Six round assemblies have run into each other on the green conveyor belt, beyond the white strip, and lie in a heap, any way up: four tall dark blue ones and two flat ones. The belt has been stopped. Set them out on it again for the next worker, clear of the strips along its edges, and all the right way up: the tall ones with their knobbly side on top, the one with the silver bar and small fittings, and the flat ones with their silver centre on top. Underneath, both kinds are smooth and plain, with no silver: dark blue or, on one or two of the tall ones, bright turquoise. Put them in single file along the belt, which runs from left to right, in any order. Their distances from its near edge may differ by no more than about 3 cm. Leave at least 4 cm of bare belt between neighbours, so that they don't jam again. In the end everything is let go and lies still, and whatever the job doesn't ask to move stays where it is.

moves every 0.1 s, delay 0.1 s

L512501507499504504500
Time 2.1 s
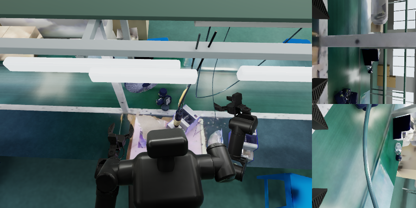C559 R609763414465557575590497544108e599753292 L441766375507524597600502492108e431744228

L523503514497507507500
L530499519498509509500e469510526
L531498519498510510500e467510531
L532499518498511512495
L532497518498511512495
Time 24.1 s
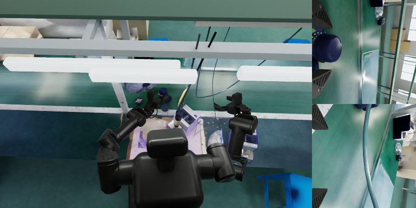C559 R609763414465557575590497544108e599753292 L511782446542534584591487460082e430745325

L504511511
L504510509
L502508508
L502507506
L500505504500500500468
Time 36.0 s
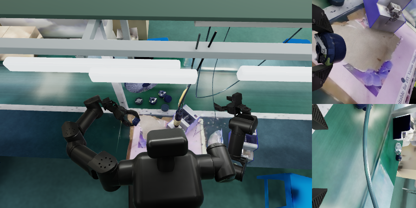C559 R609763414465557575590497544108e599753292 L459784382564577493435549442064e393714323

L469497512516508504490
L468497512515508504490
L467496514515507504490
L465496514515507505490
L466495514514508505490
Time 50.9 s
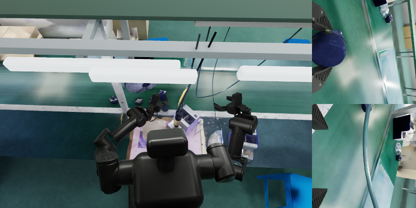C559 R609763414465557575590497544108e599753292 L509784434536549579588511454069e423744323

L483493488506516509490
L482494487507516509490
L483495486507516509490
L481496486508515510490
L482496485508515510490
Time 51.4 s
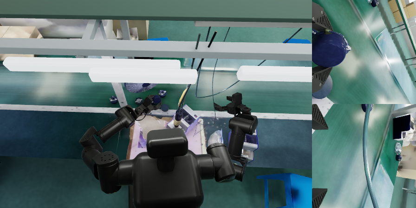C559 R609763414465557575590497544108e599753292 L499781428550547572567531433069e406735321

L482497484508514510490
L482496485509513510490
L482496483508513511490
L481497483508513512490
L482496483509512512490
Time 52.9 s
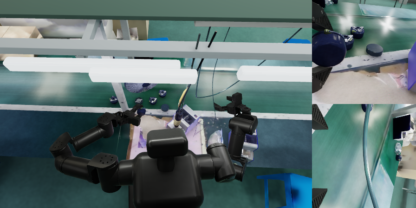C559 R609763414465557575590497544108e599753292 L470780402547559565481579442069e382714304

L495504481503503518490
L495505483502501518490
L497505483502501518490
L501506482501501518490
L502508484499499518490
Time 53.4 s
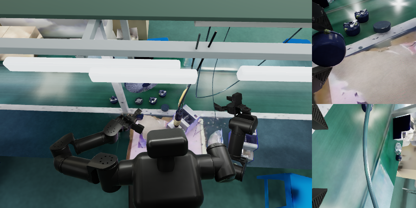C559 R609763414465557575590497544108e599753292 L464782394526569568453570447069e382714304

L503509485499499518490
L504509486498499518490
L503511486497498518490
L503511489497497517490e525519523
L502513489496496517490e527519522
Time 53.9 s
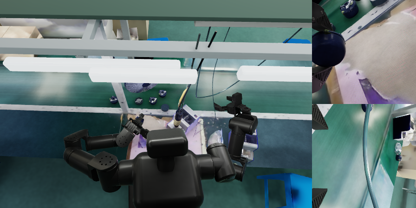C559 R609763414465557575590497544108e599753292 L464787388498575566434549443069e391721315

L503514491495496516490
L503513493496497514490
L502508497498498510490
L502508497498499506490
L502507499499499504490
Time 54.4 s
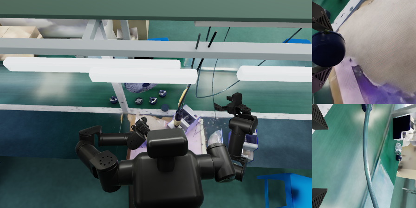C559 R609763414465557575590497544108e599753292 L464793384475576561428528436069e402727324

L502506499499499503490
L502505498
L502505498
L502506499
L503504499500500500514
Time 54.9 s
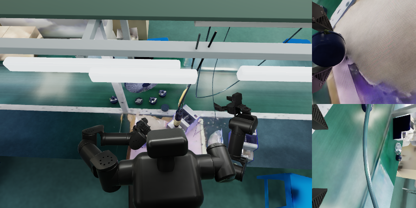C559 R609763414465557575590497544108e599753292 L464795383472575559428524435069e405729325

L502503499500500500514
L502502499500500500512
L502501499500500500506e502498504
L502500499
hold
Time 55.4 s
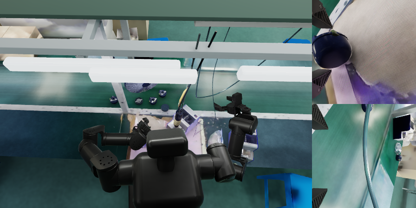C559 R609763414465557575590497544108e599753292 L464796383471575560428524435082e405729326

hold
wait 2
L501502498495502494500
L501504496490504489500
L498499500490505488500
L501498501490505488500
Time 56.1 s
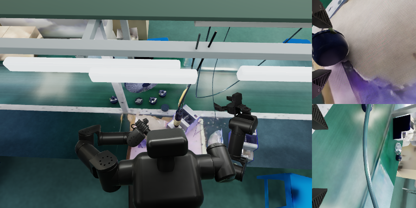C559 R609763414465557575590497544108e599753292 L465798381482584552427524436082e401725324

L500497502490505488500
L501498502490505487500
L499497503491505488500
L499498504491504488500
L498498504490504488500
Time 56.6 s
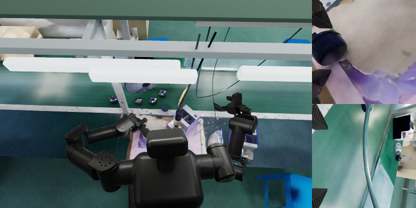C559 R609763414465557575590497544108e599753292 L468799379508594534427528438082e391718318

L497499504490504489500
L497498504490504489500
L498499502490504488500
L497499504490504488500
L496500503489504488500
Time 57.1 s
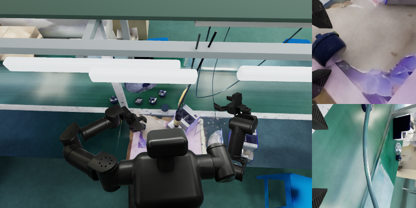C559 R609763414465557575590497544108e599753292 L469798378532594512427532439082e390715318

L498499503490504488500
L498499503490504489500
L498500503494502494468
L497501505499500499468
L499500502500500500475
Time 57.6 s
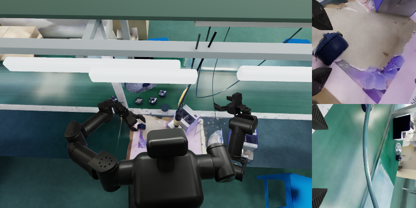C559 R609763414465557575590497544108e599753292 L469798378548588495429535439070e393716322

L499501501500500500486
L499500500500500500486
L499500500500500500486
L499495500
L499490500
L499482501
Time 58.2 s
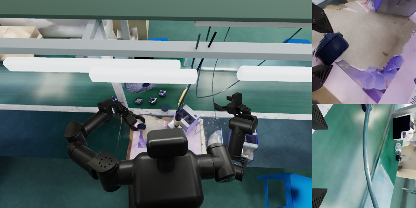C559 R609763414465557575590497544108e599753292 L469797378548588494429535439065e393716322

L500476502
L500483502
L500493501
hold
hold
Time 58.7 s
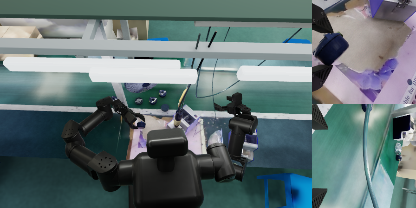C559 R609763414465557575590497544108e599753292 L469790378548588495429535439065e391713321

L490493504504502499490
L481486507508504499490
L472489513512505499490
L470496514513506499490
L466502513513505500490
L466503514513505500490
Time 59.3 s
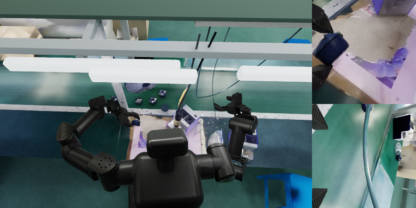C559 R609763414465557575590497544108e599753292 L458788382549587505424546453065e388710318

L466502513513505501490
L467501512513504502490
L467499512513504502490
L468499512513504503490
L468497513514504504490
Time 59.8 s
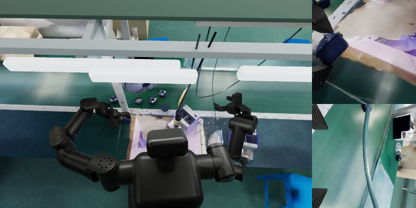C559 R609763414465557575590497544108e599753292 L441789390548585523419553473065e384708312

L469496512514504504490
L470496513513504504490
L470496514513503505490e494499485
L471495516513503506490e494500485
L472496516513502506490
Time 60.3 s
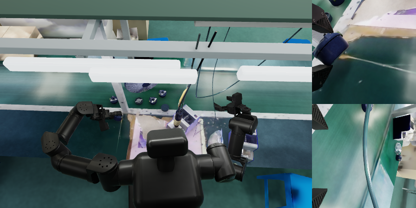C559 R609763414465557575590497544108e599753292 L424787397542581540413549492065e380705305

L473497518513502506490
L472499517512502507490
L474499519511501507490
L474500520511501507490
L475502522510500507490
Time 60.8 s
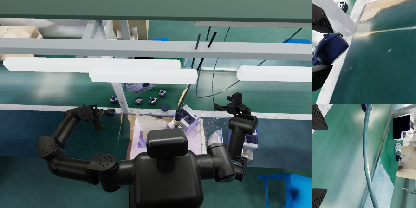C559 R609763414465557575590497544108e599753292 L410786408534574557408538506065e378704301

L474504522509500508490
L477505524509500507490
L480506524509500507490
L480507524508499507490
L481508524507499507490
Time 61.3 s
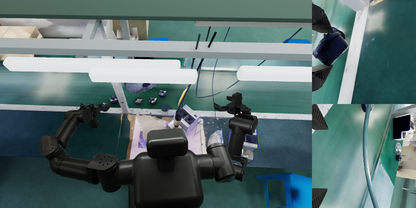C559 R609763414465557575590497544108e599753292 L397787421524567570403523511065e379707302

L482508523507499506490
L482509522506499506490
L484510520505499506490
L486509519505499506490
L488510516505499505490
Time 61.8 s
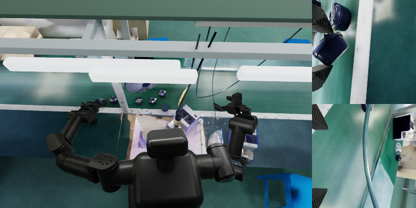C559 R609763414465557575590497544108e599753292 L388791433515560578401510512065e383712308

L490510514504499504490
L494508507502499503490
L495507506502499502490
L495509506502499503490
L496510504
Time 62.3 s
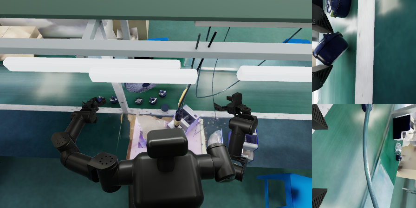C559 R609763414465557575590497544108e599753292 L384792440510555583401503511065e386715312

L497512501499500502490
L496514500
L497516499
L497516496
L498518493497499501490e504508500
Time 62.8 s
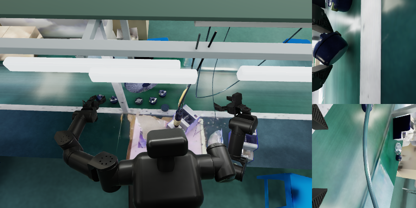C559 R609763414465557575590497544108e599753292 L383792444509552585401501511065e389717315

L498520493497500501490e504509500
L498520491496500500518
L498520490496499501518
L499515491497500501514
L501501500500500500506
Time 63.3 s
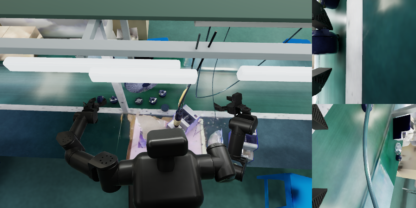C559 R609763414465557575590497544108e599753292 L382798442508555583400500510078e390720315

hold
hold
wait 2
L501494495498495494500
L501488489497490489500
L499487489497489487500
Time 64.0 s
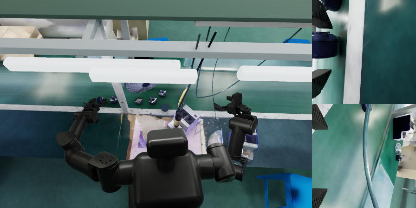C559 R609763414465557575590497544108e599753292 L383797440507556583400506504081e389719314

L501492489497489487500
L502495491497489487500
L501495491496489487500
L500496492496488487500
L500495494497488487500
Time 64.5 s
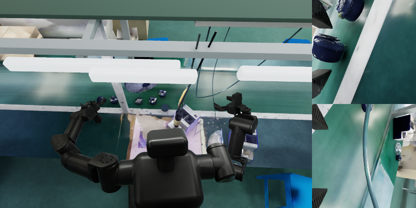C559 R609763414465557575590497544108e599753292 L384793436504560580406530482081e386717310

L500497494497489487500
L499496495497489487500
L498496496496488487500
L498497496496488487500
L499497497497488487500
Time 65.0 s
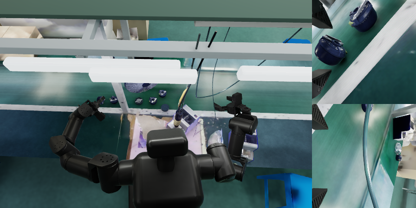C559 R609763414465557575590497544108e599753292 L384791434503564577423550461081e385717309

L500498496497488487500
L500497497497488487500
L500497497496488487500
L500497497496488487500
L500497496497488487500
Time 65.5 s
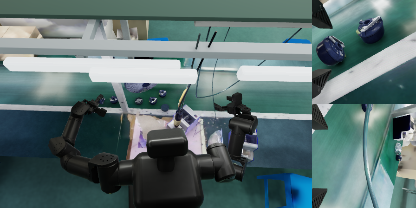C559 R609763414465557575590497544108e599753292 L385789432502569573448563442081e385718308

L500497496497488487500
L500498495496488487500
L498497497496487487500
L499498497496488487500
L501501499496489488500
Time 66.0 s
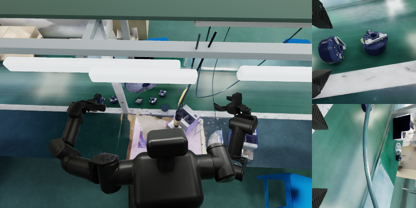C559 R609763414465557575590497544108e599753292 L385788430503573568479567429081e385719307

L500504501497489490500
L500503501498494494500
hold
hold
hold
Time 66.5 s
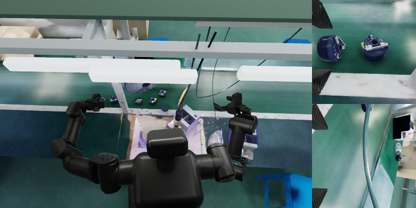C559 R609763414465557575590497544108e599753292 L385789430504575566495566425081e386721308

hold
L501505506
L501510511
L501512512
L499511510
L499510509
